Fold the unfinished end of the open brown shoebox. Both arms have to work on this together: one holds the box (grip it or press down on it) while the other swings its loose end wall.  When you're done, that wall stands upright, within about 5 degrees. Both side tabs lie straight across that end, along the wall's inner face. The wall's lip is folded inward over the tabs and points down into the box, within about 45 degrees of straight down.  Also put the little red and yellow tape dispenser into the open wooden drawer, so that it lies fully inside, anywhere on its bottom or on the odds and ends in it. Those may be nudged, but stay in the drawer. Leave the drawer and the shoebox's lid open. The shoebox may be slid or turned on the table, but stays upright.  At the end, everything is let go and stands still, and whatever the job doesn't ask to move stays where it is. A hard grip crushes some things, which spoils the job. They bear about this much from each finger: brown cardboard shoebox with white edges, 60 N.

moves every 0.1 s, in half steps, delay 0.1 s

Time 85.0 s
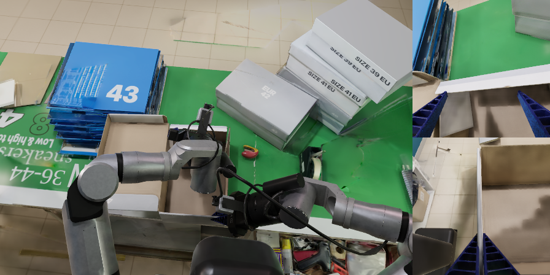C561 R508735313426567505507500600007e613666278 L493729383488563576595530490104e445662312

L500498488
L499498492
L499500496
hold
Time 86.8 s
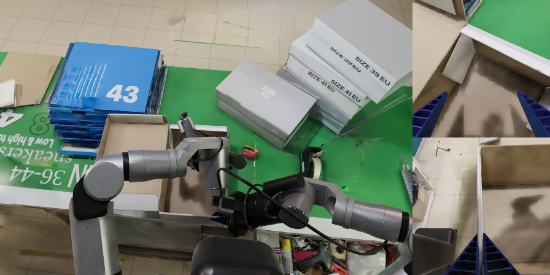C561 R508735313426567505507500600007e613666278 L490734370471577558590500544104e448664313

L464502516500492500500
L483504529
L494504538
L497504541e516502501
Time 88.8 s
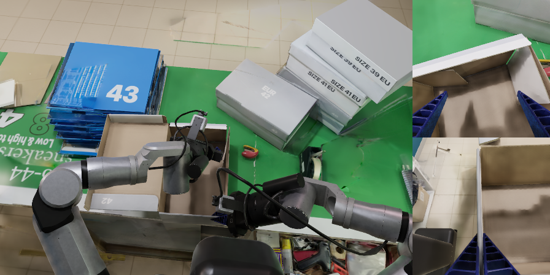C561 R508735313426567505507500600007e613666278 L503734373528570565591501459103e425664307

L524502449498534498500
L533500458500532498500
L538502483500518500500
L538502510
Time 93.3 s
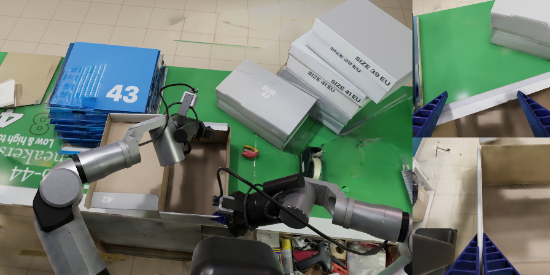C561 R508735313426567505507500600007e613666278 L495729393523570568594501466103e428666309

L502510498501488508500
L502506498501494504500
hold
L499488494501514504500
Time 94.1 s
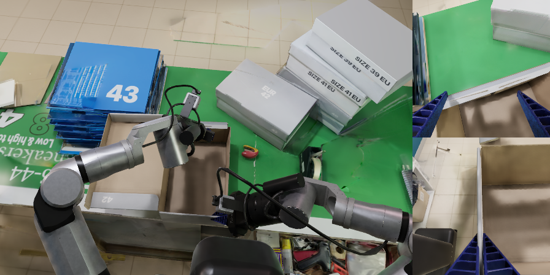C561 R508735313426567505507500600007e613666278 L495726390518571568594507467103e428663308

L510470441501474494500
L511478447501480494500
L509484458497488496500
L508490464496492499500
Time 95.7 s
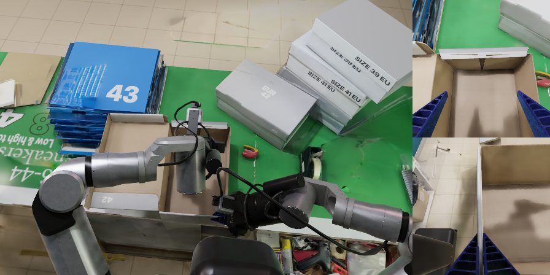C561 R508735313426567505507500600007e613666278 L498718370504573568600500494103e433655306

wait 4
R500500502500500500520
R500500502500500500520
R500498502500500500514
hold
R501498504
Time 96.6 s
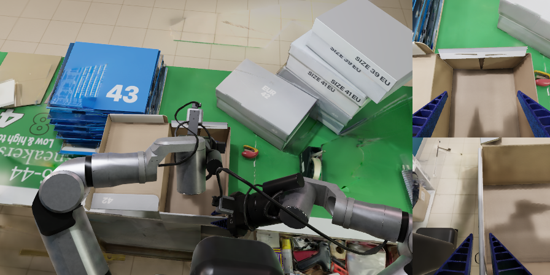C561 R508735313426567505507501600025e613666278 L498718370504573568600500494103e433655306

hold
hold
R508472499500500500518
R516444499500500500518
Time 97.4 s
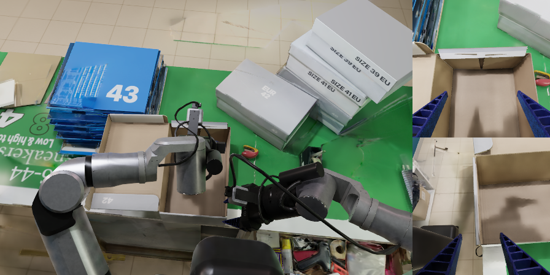C561 R518721316429569509513500599057e617662270 L498718370504573568600500494103e433655306

R523500518499506496500
R524500522499508496500
R524500520499508496500
R524498522501508496500
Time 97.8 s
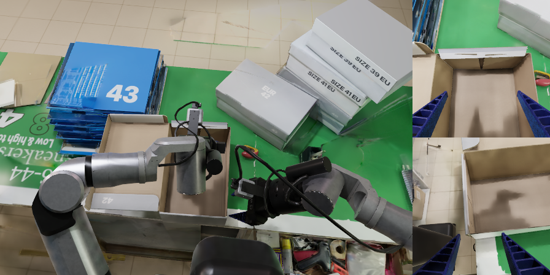C561 R522721319431571511517501599060e617661268 L498718370504573568600500494103e433655306

R524500522501506496500
R517500513
R517502513499506496500
R521504517499508496500
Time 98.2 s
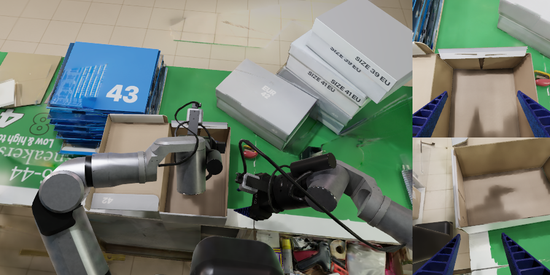C561 R526721323433573514521500598060e617661268 L498718370504573568600500494103e433655306

R522502523499506496500
R524502522499506496500
R522504523499506496500
R522504521499506496500
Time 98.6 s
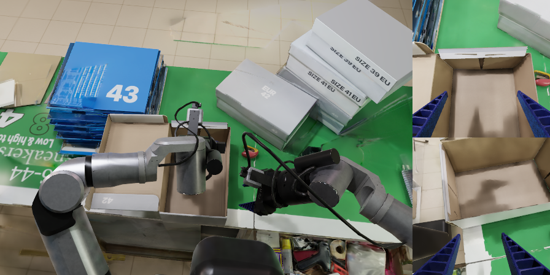C561 R530722327436575516525500597060e617661268 L498718370504573568600500494103e433655306

R522504521499508496500
R515502514499506496500
R513502516499504496506
R516504522501506496506
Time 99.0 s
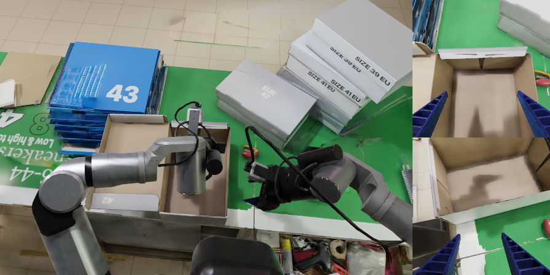C561 R533722330439577519529500596062e617660268 L498718370504573568600500494103e433655306

R519506525501508496500
R516506524499506496500
R517504526499506496500
R519504525499508494500
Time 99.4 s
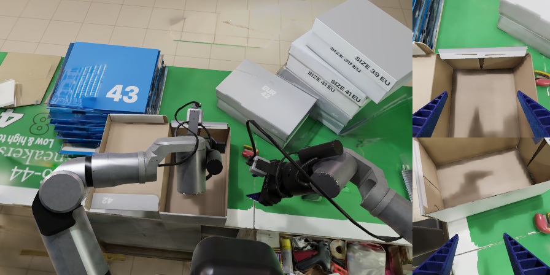C561 R537723335442578521533499594065e616660270 L498718370504573568600500494103e433655306

R519504525499508494500
R511504516
R509506517500506498500
R512508522499508496500
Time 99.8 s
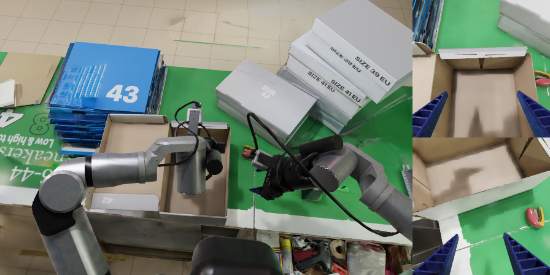C561 R539724339445580524538499593065e615660272 L498718370504573568600500494103e433655306

R513506526499508494500
R511506527499508494500
R511506529501508494500
R513508528499508494500
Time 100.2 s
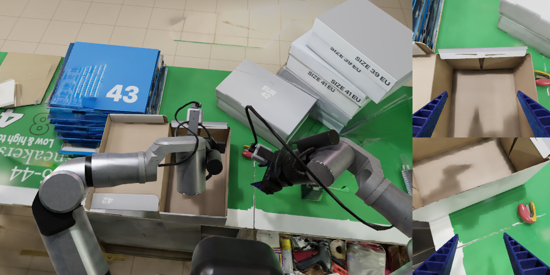C561 R542725345450582527543497590065e613660274 L498718370504573568600500494103e433655306

R513506526499508494500
R509504517499506496500
R507504517499506496500
R508508523499508496500
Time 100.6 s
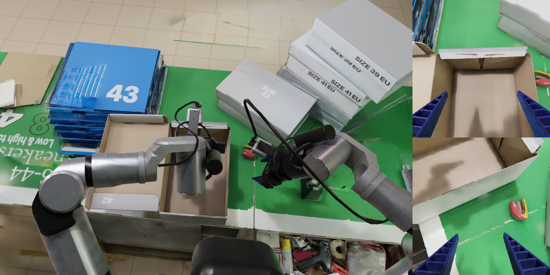C561 R543727349453584528547497588065e610660277 L498718370504573568600500494103e433655306

R509508527501508494500
R509508529501508494500
R507508529499508496500
R509508529499510494500
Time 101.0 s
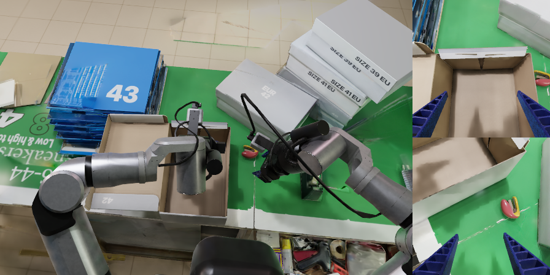C561 R545728355458585531552495585065e608659280 L498718370504574568600500494103e433655306

R509508527499510494500
R505504517
R507508519500504498500
R506514523499504496500
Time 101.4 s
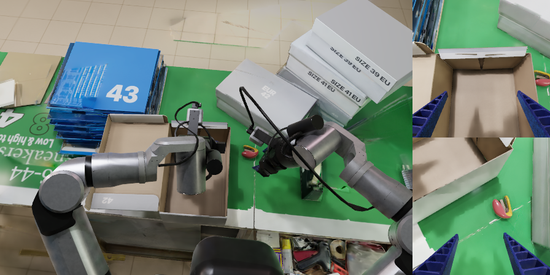C561 R546729359461586532556494583065e605660283 L498718370504574568600500494103e433655306

R506518525
R506516525499504496500
R506516525499506496500
R504514524
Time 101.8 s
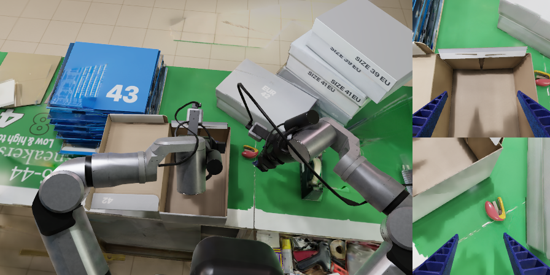C561 R546732364465588533558493581065e602661287 L498718370504574568600500494103e433655306

R506514523500504498500
R507510517
R504512513
R503514516
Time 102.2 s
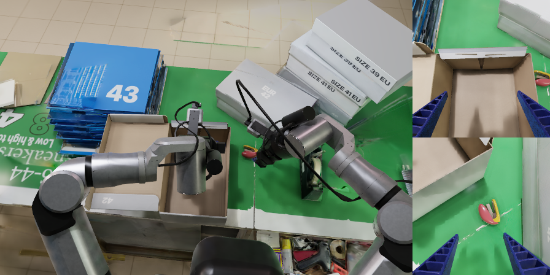C561 R547734368466588533559492580065e599662289 L498718370504574568600500494103e433655306

R500514514
R500510514
R502510512
R502510512
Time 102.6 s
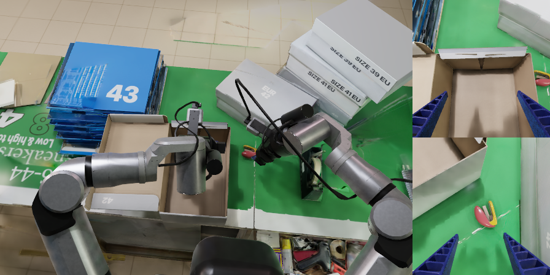C561 R547737371466588533559492581065e597664291 L498718370504574568600500494103e433655306

R500508510
R499506508
R499506508
R499506508
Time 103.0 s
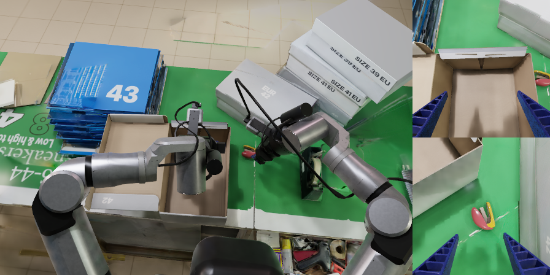C561 R547738373466588533559492580065e596665292 L498718370504574568600500494103e433655306

R499506508
R499504508
R499504508
R499504508
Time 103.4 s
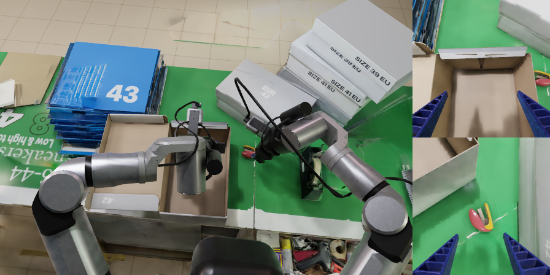C561 R547740374466588533559492580065e595666293 L498718370504574568600500494103e433655306

R499506508
R499506508
R499506506
R499504506
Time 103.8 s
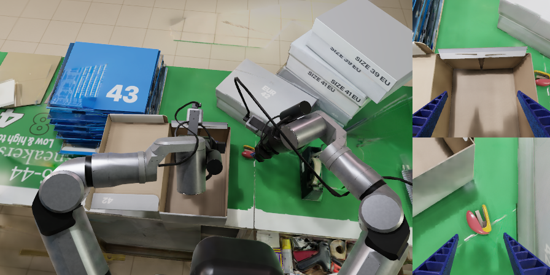C561 R547741375466588533559492580065e594667294 L498718370504574568600500494103e433655306

R499502506
R499500504
hold
hold
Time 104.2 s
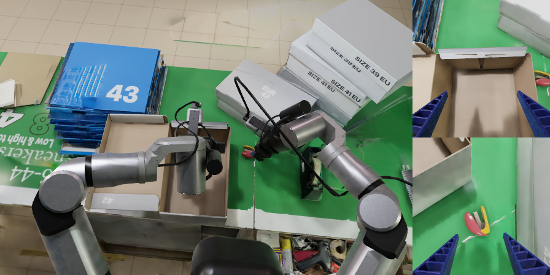C561 R547741376466588533559492580065e594668295 L498718370504574568600500494103e433655306

hold
R496512501500498500500
R492524501500494500500
R492528501500494500500
R494524503500496500500
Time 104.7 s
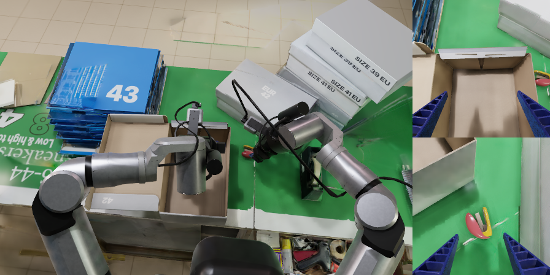C561 R546745376465588532556492582065e593670296 L498718370504574568600500494103e433655306

R496520503500494500500
R496518503
R496516503
R496514503
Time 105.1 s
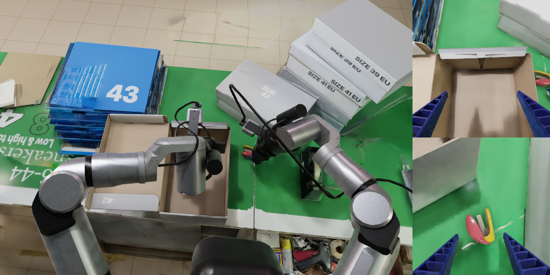C561 R545749377464588531554493584065e592672297 L498718370504574568600500494103e433655306

R498514502
R500516502
R500514502500498498500
R500514502
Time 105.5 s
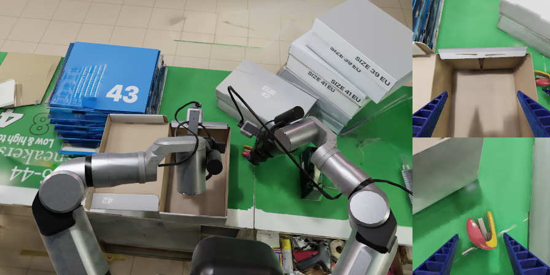C561 R544751377464588531554492584065e592673297 L498718370504574568600500494103e433655306

R502508502
R502508502
R502508502
R500510502
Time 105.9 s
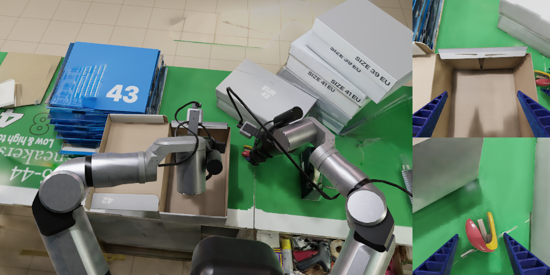C561 R544752377464588531553493584065e591674298 L498718370504574568600500494103e433655306

R500512502
R500512502
R502510502
R502510502
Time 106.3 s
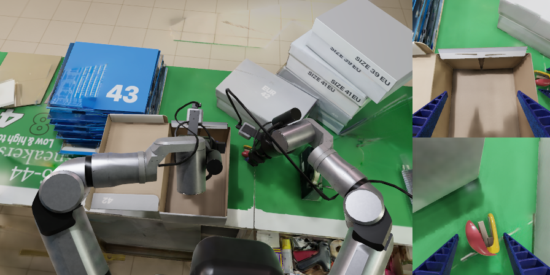C561 R543754378464588531553493584065e591675298 L498718370504574568600500494103e433655306

R502510502
R502512502
R501512504
R502508502
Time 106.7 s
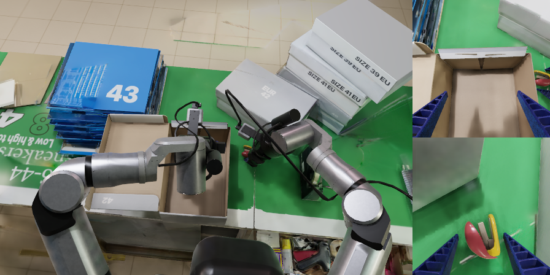C561 R543756378464588531553493584065e590676299 L498718370504574568600500494103e433655306

R502504502
hold
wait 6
R502500500500500500460
R502500500500500500460
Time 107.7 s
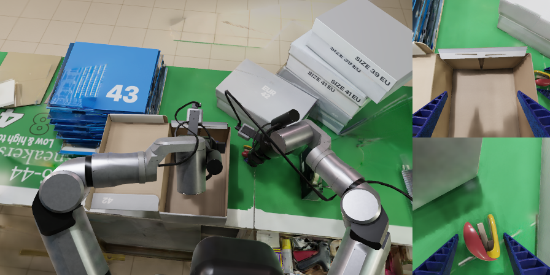C561 R543757378464588531553492584052e590677299 L498718370504574568600500494103e433655306

R500500500500500500460
R500500498500500500460
R500500500500500500460
R500500500500500500460
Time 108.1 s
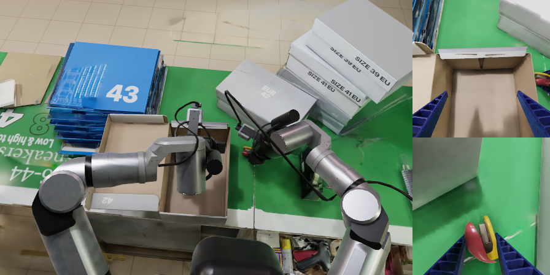C561 R543757378464588531553492584041e590676299 L498718370504574568600500494103e433655306

R502476498
R501452496
R506428466
R507420434
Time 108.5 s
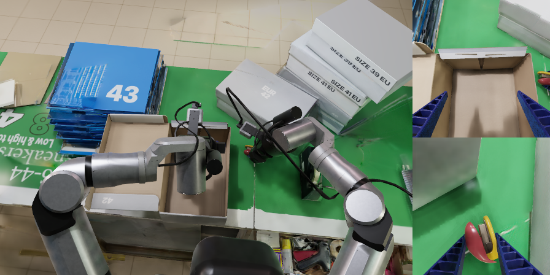C561 R544749375464588531554493584041e593672296 L498718370504574568600500494103e433655306

R506448440502500500490
R499480460
R499494468498500500490
R500490474500502500490
